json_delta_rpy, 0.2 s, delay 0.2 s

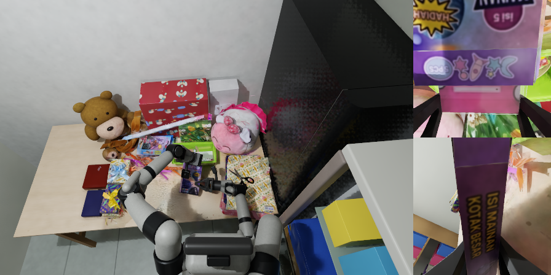R 410 98 58, 14 99 -3, 54 -10 -84, 27. L 517 117 136, 34 -13 -93, 26 96 -4, 72. Camera -100 12 1296, 55 2 -83, 0 -100 -3

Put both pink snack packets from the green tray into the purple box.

{"right": {"grip": 0.27}, "left": {"position": {"x": -1.1, "y": -0.1, "z": 0.0}, "grip": 0.76}}
